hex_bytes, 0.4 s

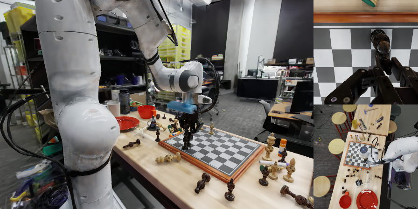R 153 324 669, -3 100 -5, -64 2 77, 21. Camera 391, 0 24 97, 100 0 0

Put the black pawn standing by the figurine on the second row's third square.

8098037F9800800800FFD
